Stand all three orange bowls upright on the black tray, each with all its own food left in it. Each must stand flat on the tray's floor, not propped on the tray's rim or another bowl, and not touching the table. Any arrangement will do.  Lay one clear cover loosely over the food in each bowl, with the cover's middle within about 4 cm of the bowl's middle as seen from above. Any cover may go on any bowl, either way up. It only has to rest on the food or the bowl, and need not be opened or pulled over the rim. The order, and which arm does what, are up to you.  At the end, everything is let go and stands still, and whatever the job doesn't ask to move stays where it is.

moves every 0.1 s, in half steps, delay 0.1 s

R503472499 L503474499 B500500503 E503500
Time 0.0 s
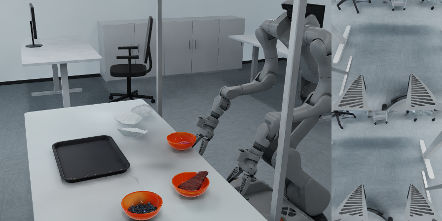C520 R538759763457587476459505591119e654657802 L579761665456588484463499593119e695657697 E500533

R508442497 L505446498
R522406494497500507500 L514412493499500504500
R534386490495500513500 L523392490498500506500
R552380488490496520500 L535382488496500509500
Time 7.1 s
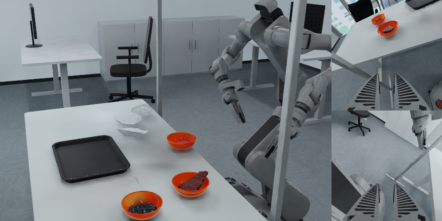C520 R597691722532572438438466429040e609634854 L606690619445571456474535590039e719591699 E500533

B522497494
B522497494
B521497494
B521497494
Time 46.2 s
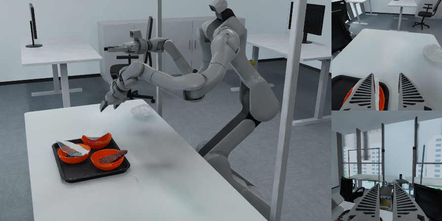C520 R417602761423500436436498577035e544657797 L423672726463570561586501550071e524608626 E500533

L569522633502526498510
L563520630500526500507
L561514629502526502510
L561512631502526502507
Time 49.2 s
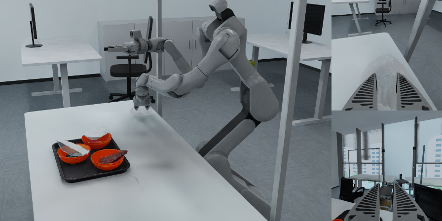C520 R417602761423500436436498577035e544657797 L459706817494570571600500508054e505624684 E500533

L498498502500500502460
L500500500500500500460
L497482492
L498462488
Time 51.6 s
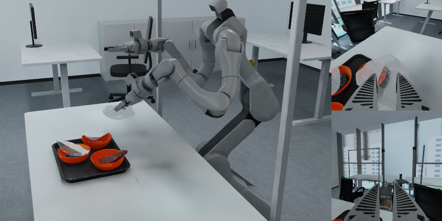C520 R417602761423500436436498577035e544657797 L436666696438569538554501584053e556629625 E500533

L488518367501470496490e551484479
L486518367500470498490e547478478
L482522364498470498490
L484528367500470498490
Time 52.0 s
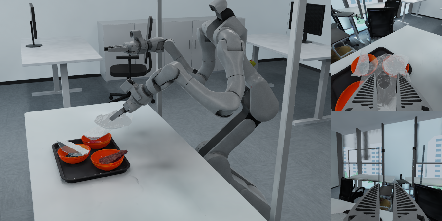C520 R417602761423500436436498577035e544657797 L432669668433570524535501594053e565626621 E500533

L483530385500476500490e531472482
L488536399500480500490e525464477
L492530426500488498490
L495524449
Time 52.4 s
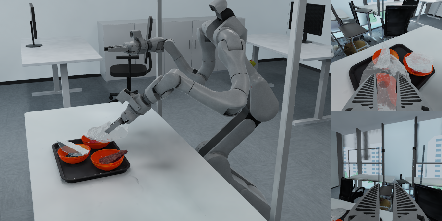C520 R417602761423500436436498577035e544657797 L429675648430570515521501598053e570623619 E500533

L497512477
L499506490
hold
hold
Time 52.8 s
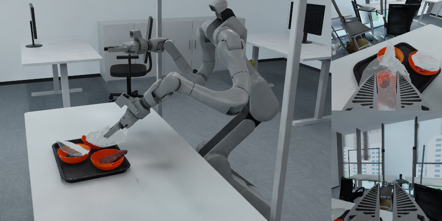C520 R417602761423500436436498577035e544657797 L429676645430570515521500598053e571621618 E500533

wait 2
L504518503
L508538503
L507548505
L504548503
L502536500
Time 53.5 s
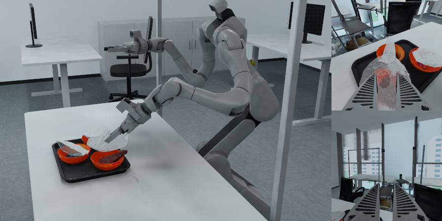C520 R417602761423500436436498577035e544657797 L429685645430570515521501598053e572622618 E500533

L502526500
L500512502500500500531
L500504502500500500531
L498498500500500500527
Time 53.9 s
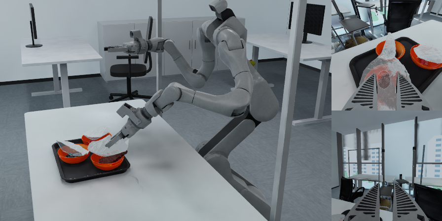C520 R417602761423500436436498577035e544657797 L430688645430570515521500598077e573622619 E500533

L498498500500500500505
hold
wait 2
L504468499
L510438497
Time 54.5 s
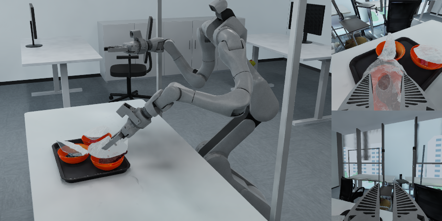C520 R417602761423500436436498577035e544657797 L430686645430570515521500598081e572621618 E500533

L509404481
L507390465
L486424427
L471466403e488422468
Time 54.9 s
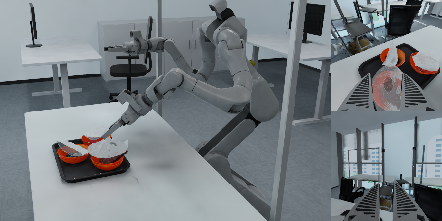C520 R417602761423500436436498577035e544657797 L430668638431570516522499598081e572615615 E500533

L471488405e489432474
L476492426
L487494462
L494492485
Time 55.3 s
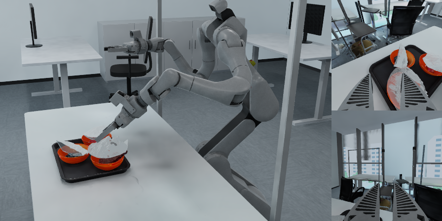C520 R417602761423500436436498577035e544657797 L426668624431571515521500598081e570606612 E500533

L498496500
L498496500
L498496500
L498496500
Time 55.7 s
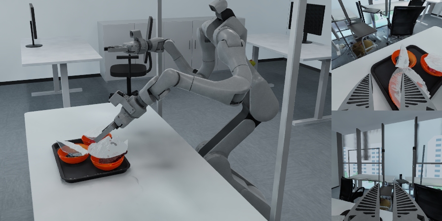C520 R417602761423500436436498577035e544657797 L426667624431571515521500598081e570605612 E500533

hold
hold
hold
hold
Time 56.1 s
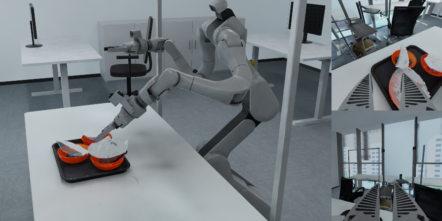C520 R417602761423500436436498577035e544657797 L426667624430570515521500598081e570605612 E500533

hold
hold
hold
hold
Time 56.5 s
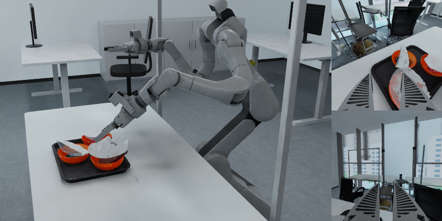C520 R417602761423500436436498577035e544657797 L426667624430570515521500598081e570605612 E500533

done
